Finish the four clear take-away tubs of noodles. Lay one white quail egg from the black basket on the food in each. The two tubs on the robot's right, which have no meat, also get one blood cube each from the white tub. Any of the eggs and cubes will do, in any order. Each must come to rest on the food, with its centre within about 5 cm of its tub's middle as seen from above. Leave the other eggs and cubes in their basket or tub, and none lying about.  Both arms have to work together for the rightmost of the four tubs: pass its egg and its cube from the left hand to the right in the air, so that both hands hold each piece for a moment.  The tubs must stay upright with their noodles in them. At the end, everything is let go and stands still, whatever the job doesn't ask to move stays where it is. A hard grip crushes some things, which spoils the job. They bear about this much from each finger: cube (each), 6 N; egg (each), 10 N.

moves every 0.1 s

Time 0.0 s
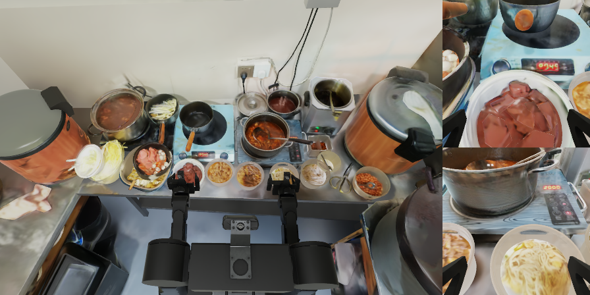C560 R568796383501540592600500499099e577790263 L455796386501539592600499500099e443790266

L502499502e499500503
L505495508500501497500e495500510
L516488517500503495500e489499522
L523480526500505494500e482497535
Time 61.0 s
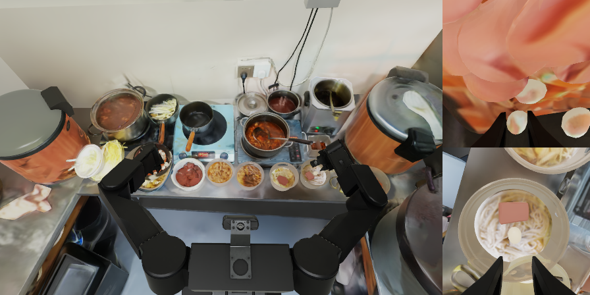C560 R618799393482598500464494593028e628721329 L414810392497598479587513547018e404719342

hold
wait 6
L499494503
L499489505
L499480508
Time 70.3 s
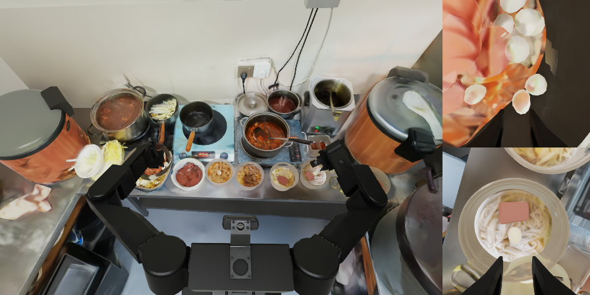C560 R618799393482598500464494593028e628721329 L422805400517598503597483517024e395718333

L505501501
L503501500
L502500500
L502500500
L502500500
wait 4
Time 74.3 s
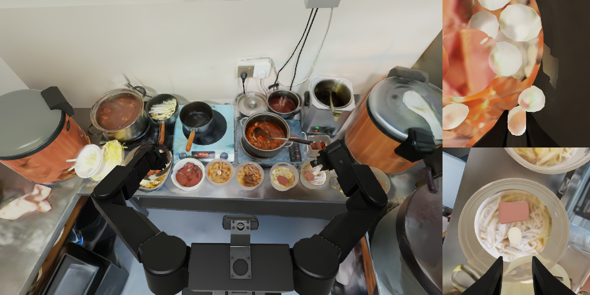C560 R618799393482598500464494593028e628721329 L425810400519598503597481517015e398722335

L499500500500500500505
L499500500500499501496
L499500500500500501495
hold
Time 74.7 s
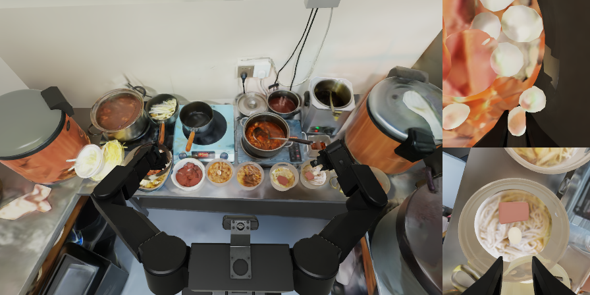C560 R618799393482598500464494593028e628721329 L425810400519598503597481518015e398722335

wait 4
L498495502
L495490504
L491482504
L486474506
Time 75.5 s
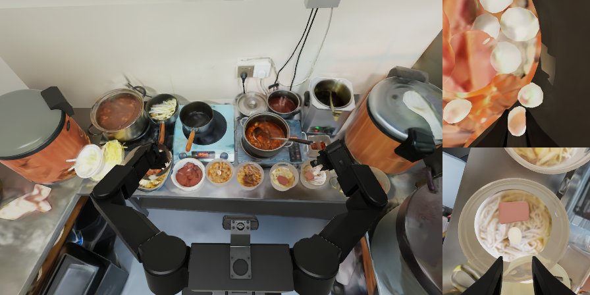C560 R618799393482598500464494593028e628721329 L423808400519598502597481517015e397720335

L481469505
L484468504
L491479503
L497490503
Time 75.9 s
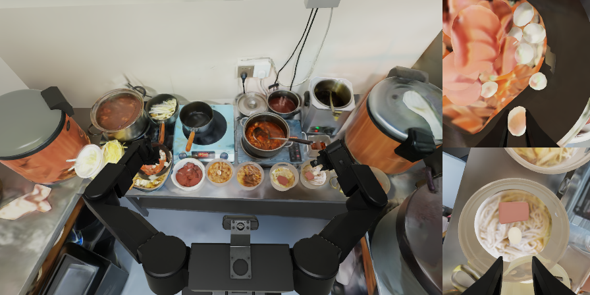C560 R618799393482598500464494593028e628721329 L418799401519598503596481518015e394716333

L500497500
L500497500
L500497500
L498497501
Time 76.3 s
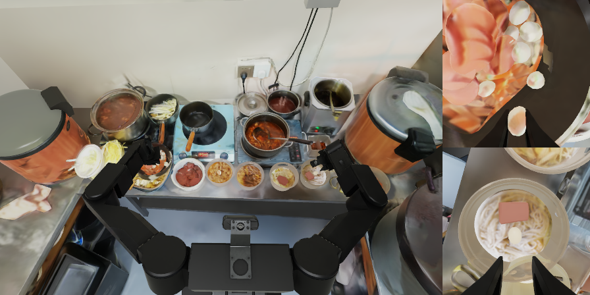C560 R618799393482598500464494593028e628721329 L419799401520598503596480517015e394715333

L498498501
L498498501
L498498501
hold
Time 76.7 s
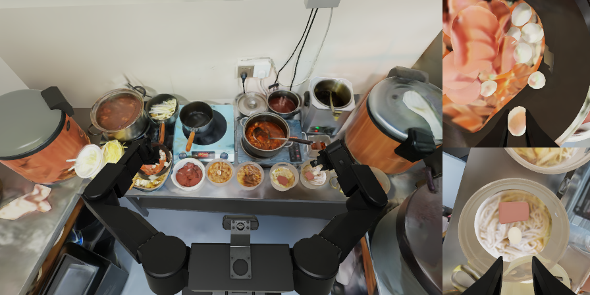C560 R618799393482598500464494593028e628721329 L418798401519598503596480518015e393715332

hold
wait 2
L500490499
L500480499
L525477497504501500500
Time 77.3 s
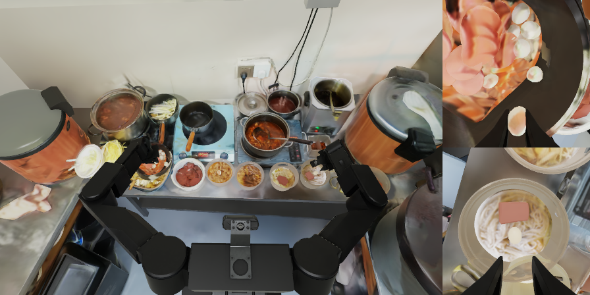C560 R618799393482598500464494593028e628721329 L418794401518598504596482520015e392713332

L549482493506503501500
L575485486506508499500
L581481487507508499500
L586481489507509499500
